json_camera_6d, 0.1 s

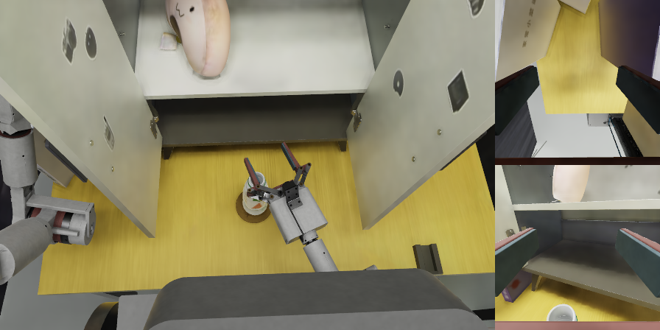R 35 -27 854, -42 -84 33, 91 -38 19, 77. L -385 -77 884, 1 39 92, 100 -4 1, 78. Camera 1076, 0 -38 -93
{"right": {"position": [0.035, -0.027, 0.854], "rotation": [0.036, -0.383, -0.923, 0.906, -0.378, 0.192], "gripper": 0.077}, "left": {"position": [-0.385, -0.077, 0.884], "rotation": [-0.042, -0.920, 0.389, 0.999, -0.042, 0.010], "gripper": 0.078}}

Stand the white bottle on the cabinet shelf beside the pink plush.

{"right": {"position": [0.047, 0.033, 0.874], "rotation": [0.027, -0.385, -0.923, 0.869, -0.447, 0.212], "gripper": 0.078}, "left": {"position": [-0.385, -0.077, 0.884], "rotation": [-0.043, -0.920, 0.389, 0.999, -0.042, 0.010], "gripper": 0.078}}
